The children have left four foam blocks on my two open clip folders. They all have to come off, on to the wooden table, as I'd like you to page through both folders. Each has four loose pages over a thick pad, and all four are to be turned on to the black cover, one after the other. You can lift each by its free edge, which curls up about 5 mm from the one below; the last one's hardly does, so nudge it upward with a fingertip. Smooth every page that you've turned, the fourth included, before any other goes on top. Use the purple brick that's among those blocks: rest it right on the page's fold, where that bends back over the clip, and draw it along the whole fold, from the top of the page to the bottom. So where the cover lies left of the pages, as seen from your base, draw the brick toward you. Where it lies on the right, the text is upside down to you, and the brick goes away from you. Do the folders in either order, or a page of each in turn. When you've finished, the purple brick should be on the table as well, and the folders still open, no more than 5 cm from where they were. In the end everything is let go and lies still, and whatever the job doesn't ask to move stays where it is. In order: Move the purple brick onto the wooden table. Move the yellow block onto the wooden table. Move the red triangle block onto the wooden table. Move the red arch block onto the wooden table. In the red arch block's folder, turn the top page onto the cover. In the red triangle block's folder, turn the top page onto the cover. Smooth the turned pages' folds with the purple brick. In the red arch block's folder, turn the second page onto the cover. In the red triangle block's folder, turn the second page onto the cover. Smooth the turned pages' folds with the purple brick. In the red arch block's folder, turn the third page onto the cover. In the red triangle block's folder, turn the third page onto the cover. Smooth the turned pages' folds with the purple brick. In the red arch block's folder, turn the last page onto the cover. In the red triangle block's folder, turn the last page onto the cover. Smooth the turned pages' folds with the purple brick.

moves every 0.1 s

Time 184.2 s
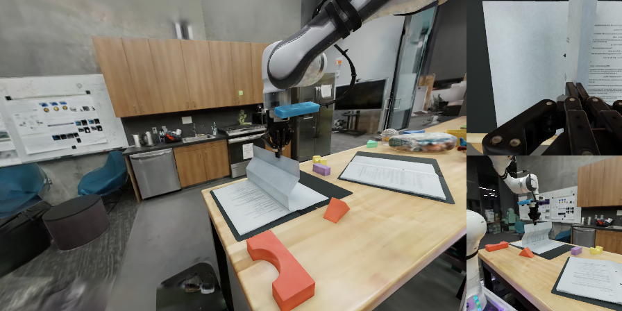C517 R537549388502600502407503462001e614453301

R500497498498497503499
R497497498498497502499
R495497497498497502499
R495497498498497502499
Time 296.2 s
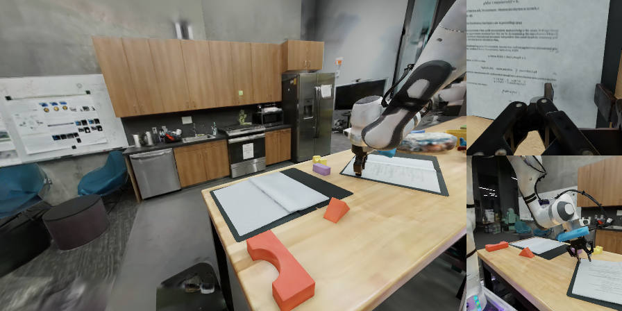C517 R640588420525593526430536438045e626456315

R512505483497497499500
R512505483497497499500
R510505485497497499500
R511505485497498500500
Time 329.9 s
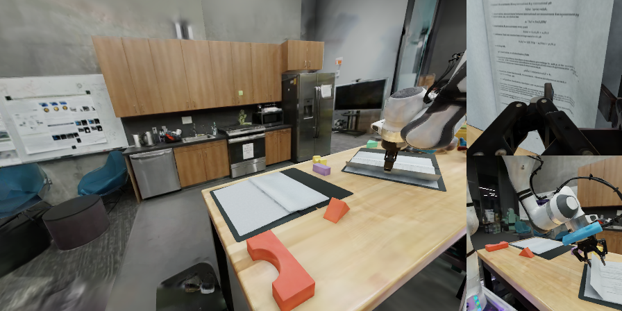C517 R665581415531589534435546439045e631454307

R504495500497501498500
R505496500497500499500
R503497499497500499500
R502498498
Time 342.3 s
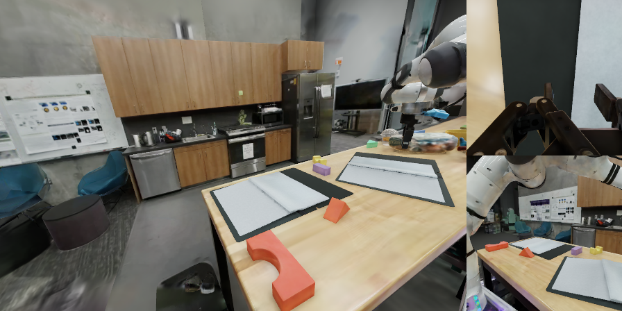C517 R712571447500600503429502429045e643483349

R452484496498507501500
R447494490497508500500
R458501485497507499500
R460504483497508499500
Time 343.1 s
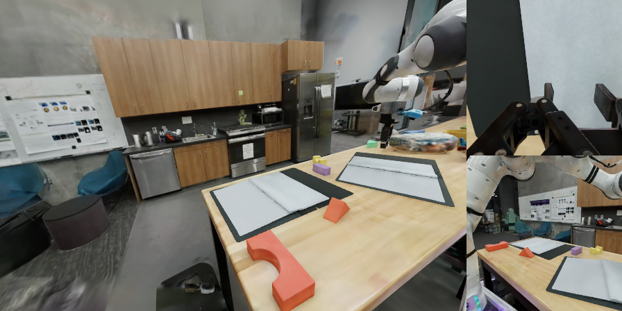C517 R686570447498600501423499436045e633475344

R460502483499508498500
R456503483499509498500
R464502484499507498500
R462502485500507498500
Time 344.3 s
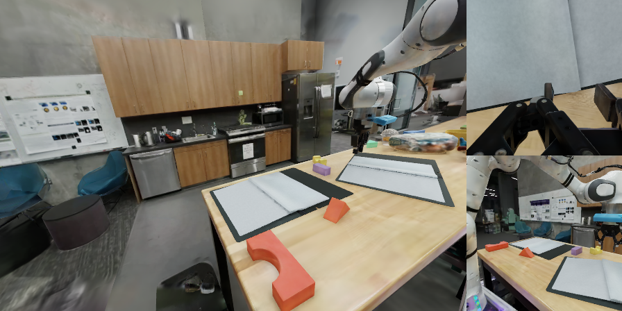C517 R650573443498600500415498447045e623466335

R462502486500508498500
R457502486500508498500
R465502487500507497500
R464502487500507497500
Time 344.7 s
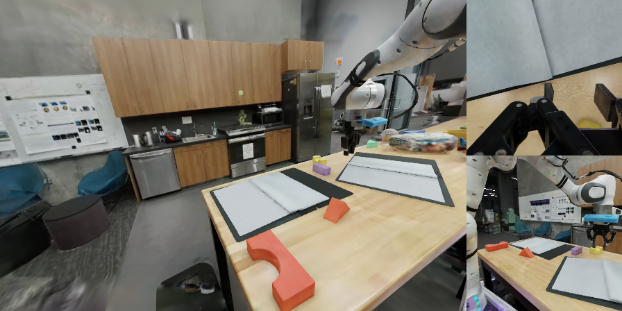C517 R638573442498600500413498451045e620465332

R463502486500507497500
R458503486500508498500
R467502487501507498500
R465502487501507497500
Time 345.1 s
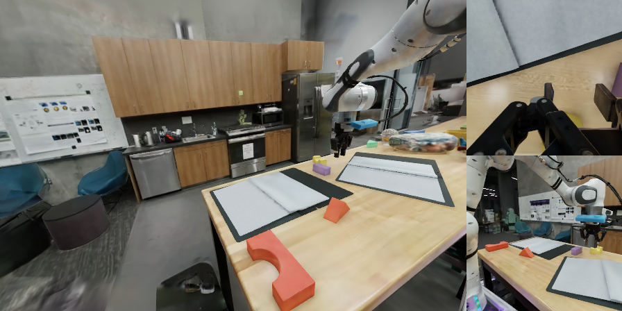C517 R626575441497600500410498456045e618464331

R464502487501507497500
R461502487500508497500
R467502488500507498500
R471502489501506498500
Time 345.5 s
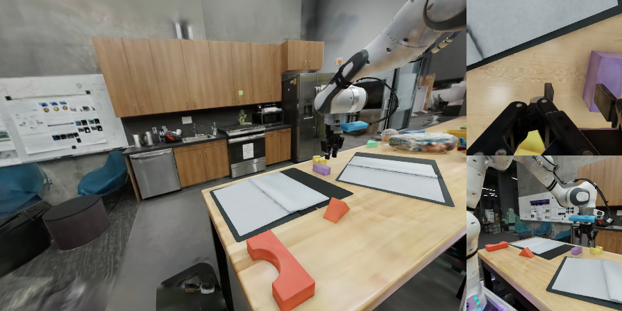C517 R615575440498600500408498460045e615464330

R477501489501506497500
R480501489501506497500
R483501489501505497500
R485500490501505498500
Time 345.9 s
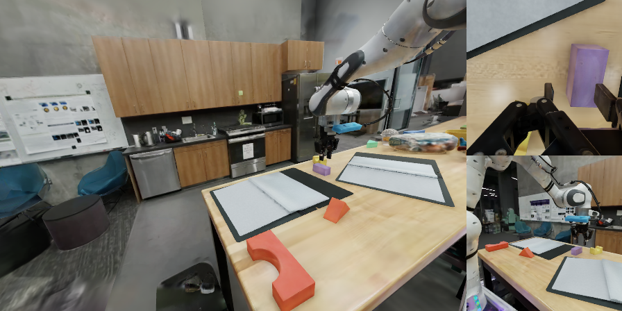C517 R608576439498600500407498463045e614464329

R489500490500504498500
R491500491500504498500
R492500491500504498500
R491500491501504498500
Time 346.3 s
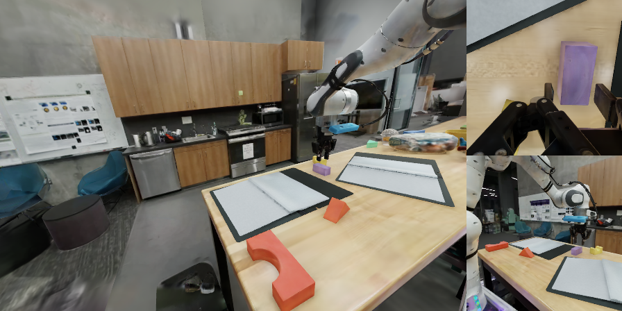C517 R605576438498600500407498464045e613464329

R491500491501504497500
R493500491501504497500
R496500492500503497500
R499500492500503498500
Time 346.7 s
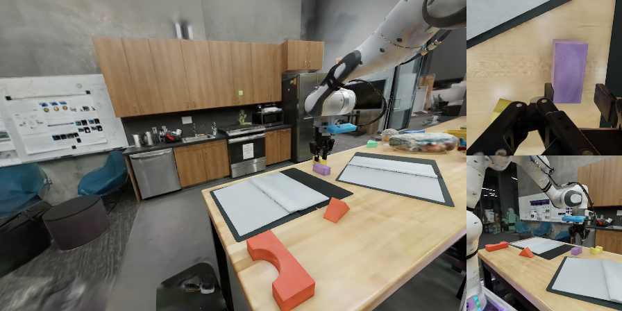C517 R602576438498600500406498465045e612464329

R501500492500503498500
R501500493500503498500
R501500493500503498500
R501500493
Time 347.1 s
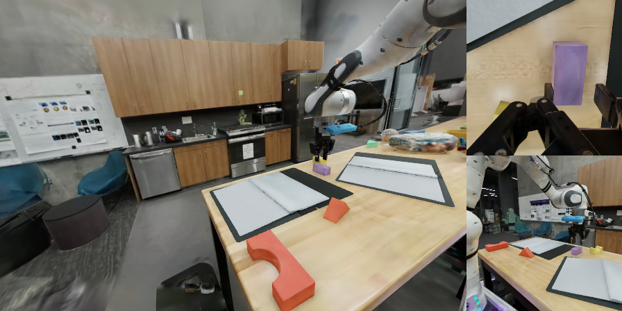C517 R603576437499600500406499466045e612463329

R500499494
R500499496
hold
hold
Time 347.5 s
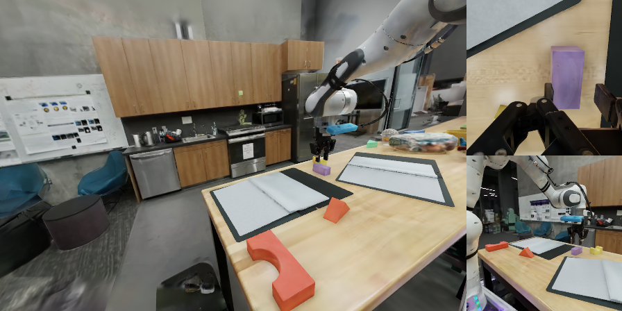C517 R603576436500600500405500467045e613463327

hold
hold
hold
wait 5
R500510502500499500518
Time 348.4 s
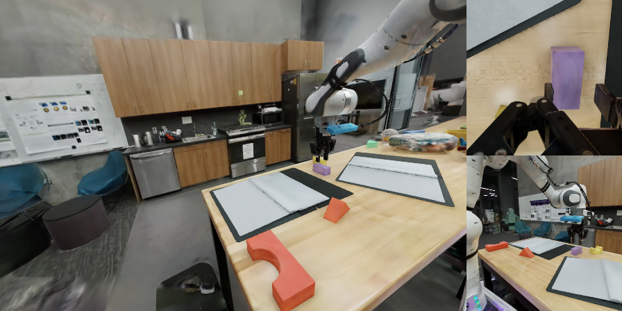C517 R603576436499600500405500467046e613463327

R500517502500499500518
R500523502500498500515
R500520502500498500507
R500519502
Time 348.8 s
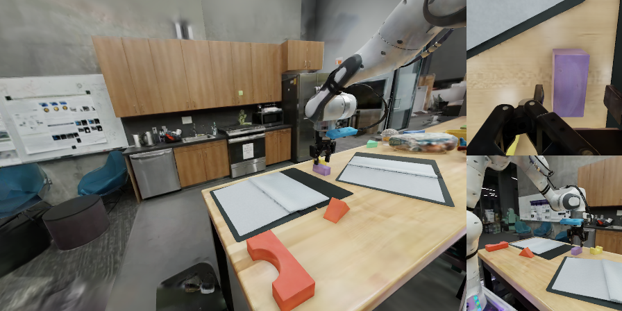C517 R603581436501600501406501467063e612464329

R500516502
R500514502
R499513502
R499512502
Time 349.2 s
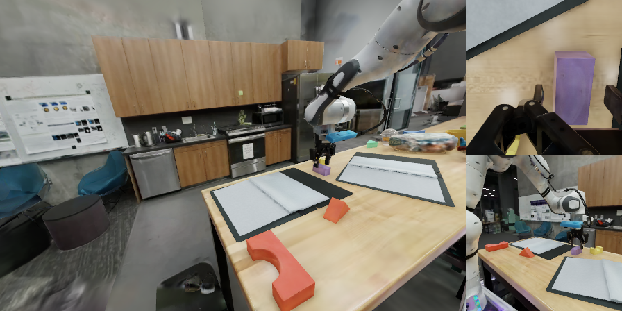C517 R603584436501600501406502467063e611465330

R499513502500498502500
R499513502500497502500
R499510502500498502500
R499507501499498502500
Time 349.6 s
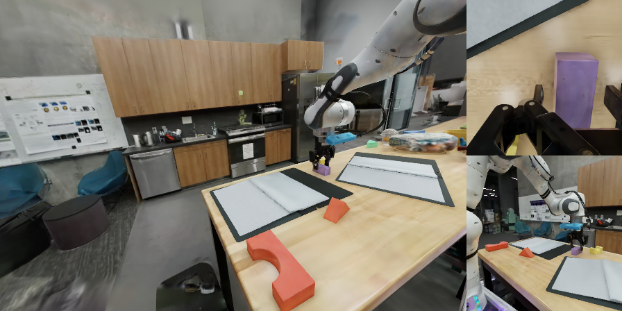C517 R603587436502600501406502467063e611465331

R499505502499498502500
R499503502499498503500
R499503502500498503500
R499503502500498503500
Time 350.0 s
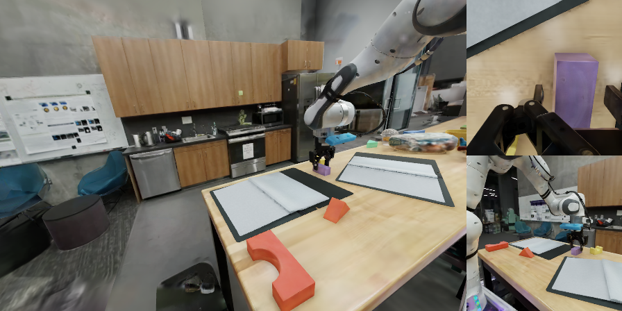C517 R603587436501600501406501466063e611465331

R500503502
R500502502
R500501501
hold
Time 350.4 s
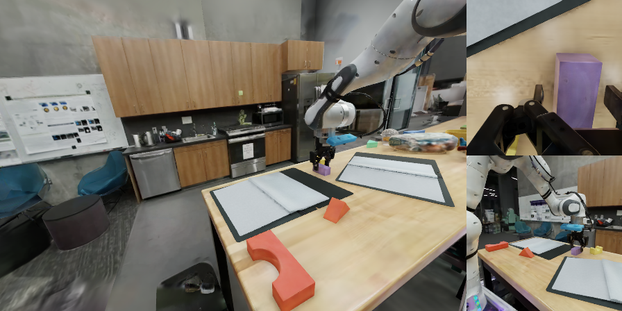C517 R603588436500600501406500465063e611466332

hold
hold
hold
R500499501500500500460
R500499501500500499460
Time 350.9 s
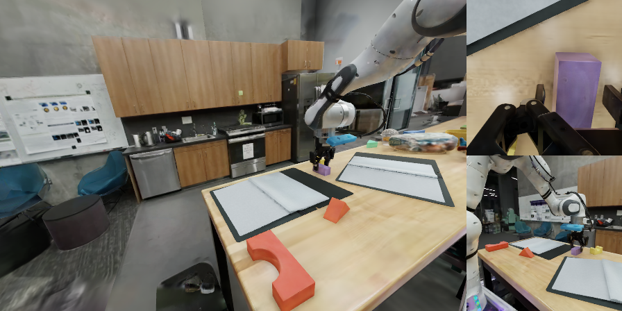C517 R603588436499600501406500465056e611466332

R500499501500500499460
R500499501500500499460
R503476499499500499460
R505453498499500499466
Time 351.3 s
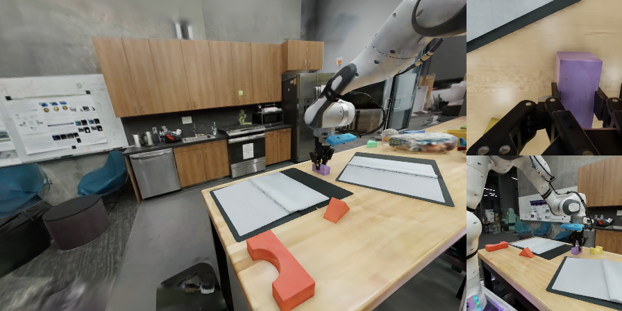C517 R603586437499600502407500465032e611465331

R519452490499498499468
R533457481499497499469
R544470472498496499469
R536484472498496499490
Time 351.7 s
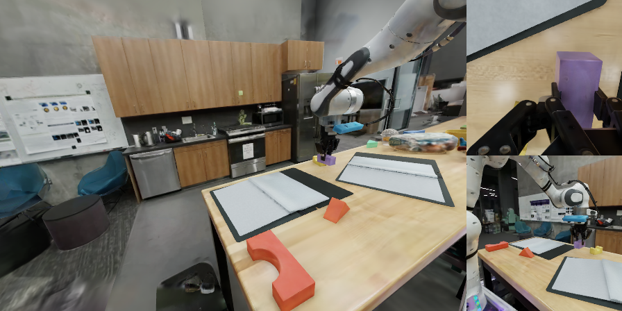C517 R610575437499600503407501462031e615462326

R537493469497495499490
R537498468497494499490
R541500467498494499490
R534499471498495500490
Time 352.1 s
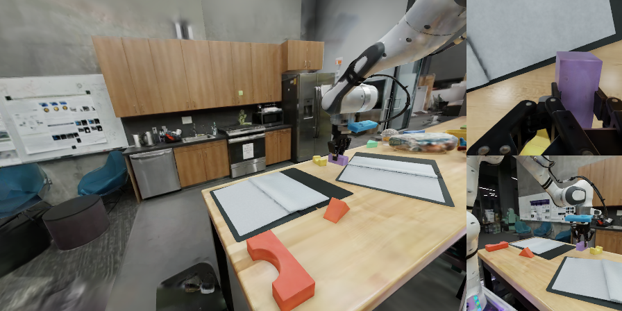C517 R621575431500600501409500458031e619459322

R536498471499495500490
R537497471500494500490
R541498470500493499490
R534498474501494499490
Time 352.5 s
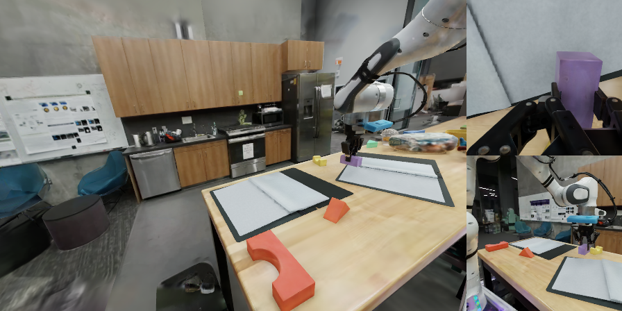C517 R632575426500600500411500454031e622458319

R534498474501495500490
R536498473501494500490
R540499472501493500490
R533498476501495500490
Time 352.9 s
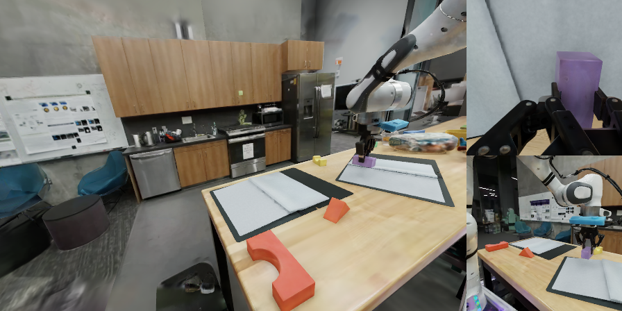C517 R644575420499600500414499449031e626456316

R534498475501495500490
R535499474501494499490
R539499473501493499490
R531499476501494499490
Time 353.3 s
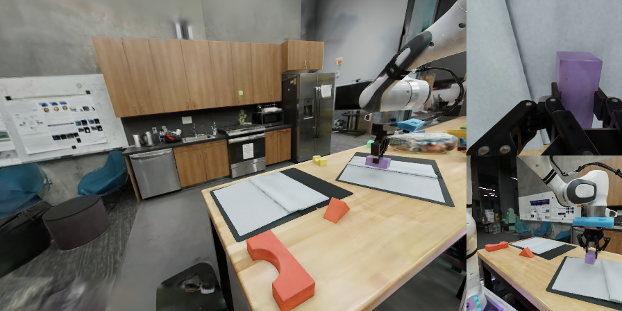C517 R655575415500600500416500445031e628456313

R532499476501495500490
R534499475501494500490
R539499473501493500490
R532499477501495500490
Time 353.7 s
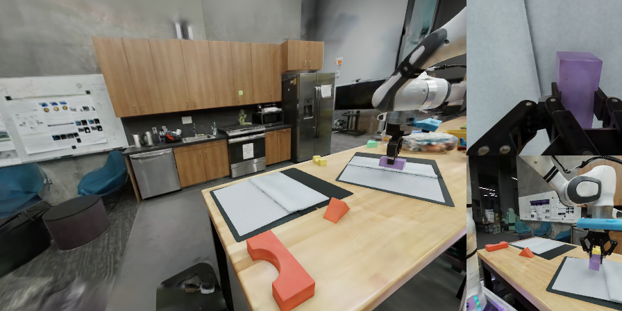C517 R666576410500600500419500441031e630455311

R532499476501495500490
R533499476501494500490
R537500475501493499490
R530500478501494499490
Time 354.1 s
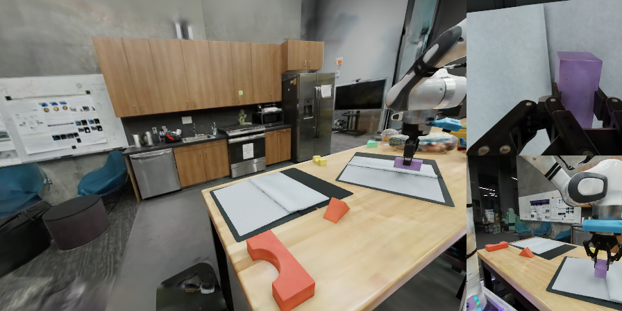C517 R677576405500600500422500437031e632455310

R531500477501494500490
R533500477500494500490
R536500476501494500490
R530500479501495500490
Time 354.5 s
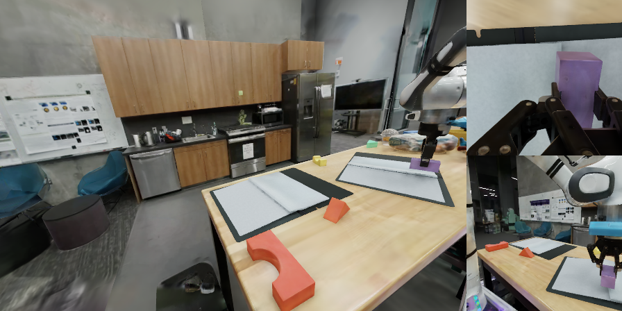C517 R688576399500600500425500433031e634455309

R525505483501496500490
R519510487500496500490
R515513489500497500490
R513515490
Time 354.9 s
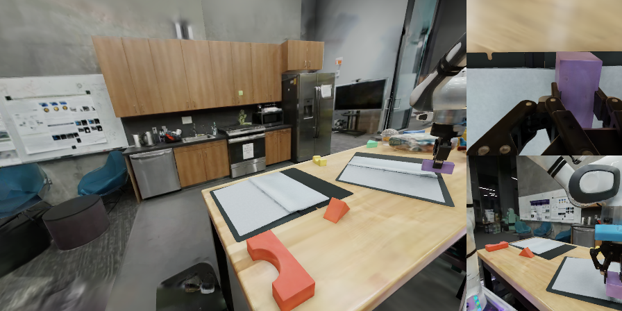C517 R694577396500600500428500431031e635455310

R510513492
R506512495
R503512496
R501512497
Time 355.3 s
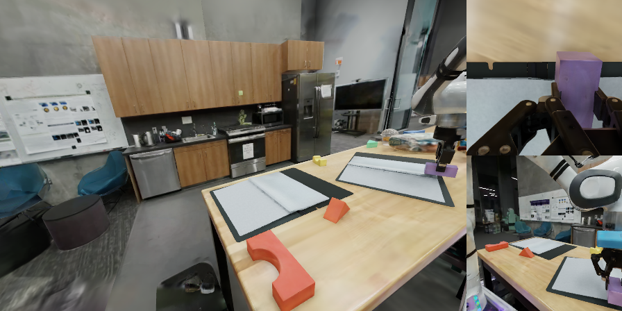C517 R696580395500600499428500430031e635456312

R500513497
R500513497
R500512497
R500509497
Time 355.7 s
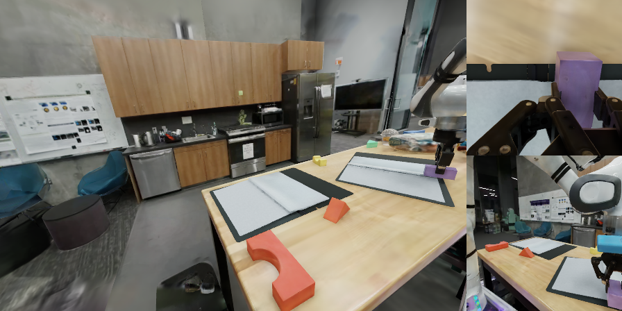C517 R696583395500600500428500430031e635457314

R499508496
R499508496
R499508496
R499508496
R499508496
R499507496
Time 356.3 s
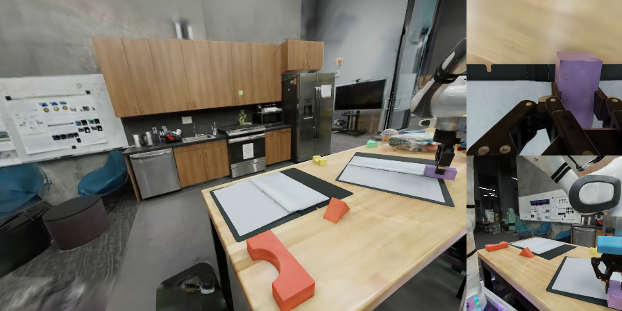C517 R697583395500600500428500430031e635457314

R499507497
R499507497
R499507497
R499507497
R499507497
R499506497
R499506497
R499506497
R499506497
R489506507
R478506517
R468506528
R459507536
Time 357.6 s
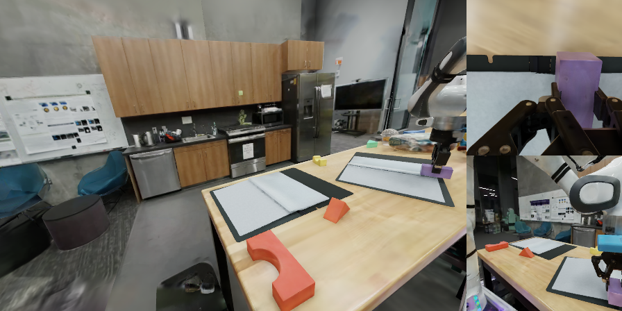C517 R694582398500600501430501429031e635457314

R453508541
R453509541
R455509540
R457509538498502501490
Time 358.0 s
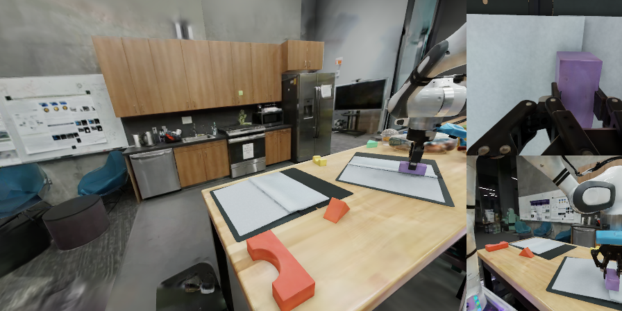C517 R683582409500600503430502428031e632458318

R457509538498502501490
R456509537497503501490
R455509537497503501490
R454509537496503501490
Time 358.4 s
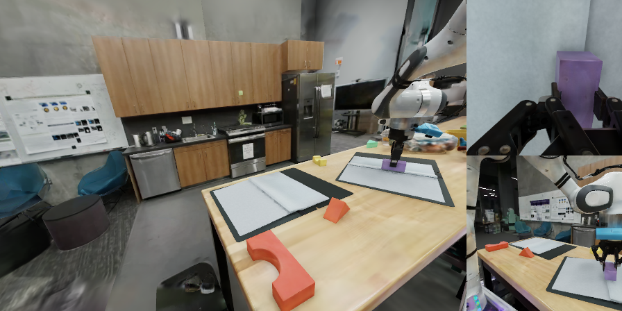C517 R673582420500600504431503428031e629460323

R454509537496503501490
R454509537496503500490
R455509537496503500490
R455509537496503500490
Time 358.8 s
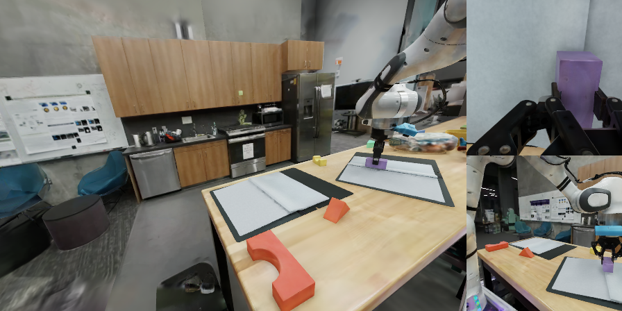C517 R662582430500600504431503428031e626463329

R456508537496504501490
R457508536496504501490
R461508533496503500490
R464508531496503500490
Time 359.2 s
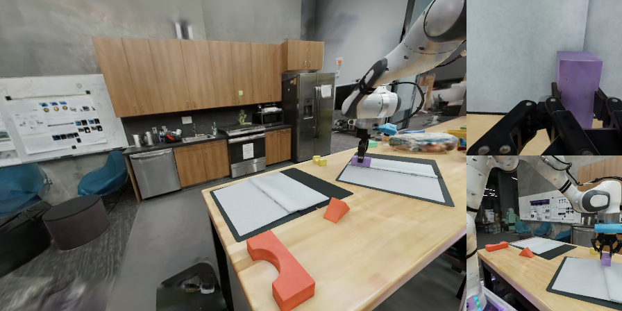C517 R652582440500600503431502428031e623466334

R465508529497503500490
R466508528497503500490
R470486517497504500490
R473465507497504500490
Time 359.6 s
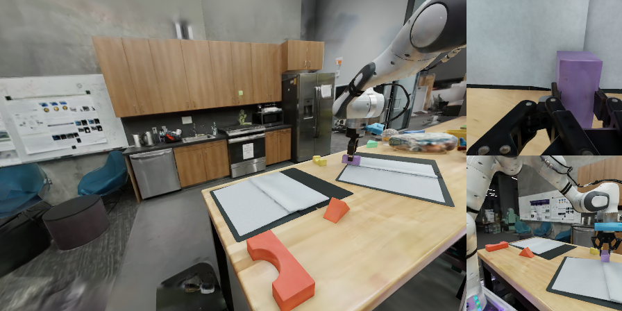C517 R645582446500600503431502428031e621469337

R468464491497505500490
R466466478497506500490
R464473466497507500490
R473480467497506499490
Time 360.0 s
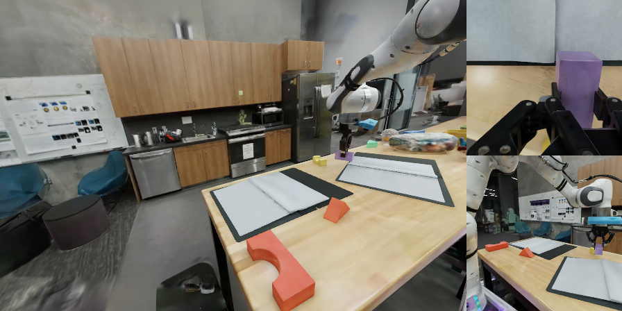C517 R635576445499600503428501430031e619466334

R472486462497505499490
R471489460498506499490
R466491458498506499490
R473490466500505499490
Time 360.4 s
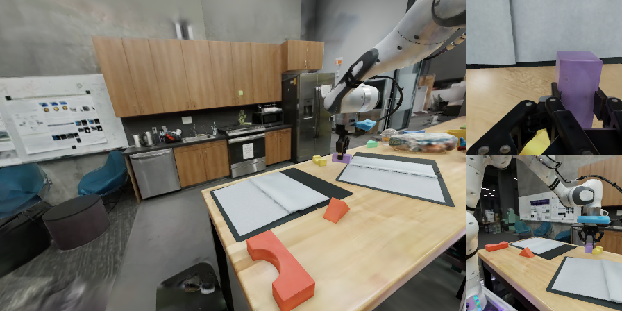C517 R626576436499600500426499433031e618462328

R471490466500505499490
R471490465501506499490
R467491461501506498490
R474490468501505498490
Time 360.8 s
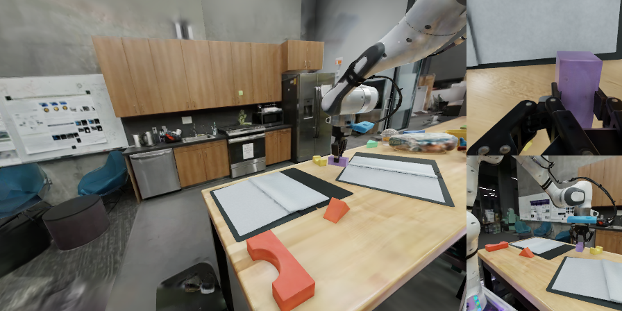C517 R617576429499600500424499435031e619459322

R472490467501505499490
R471490466501506499490
R468491463501507499490
R475491469501505499490
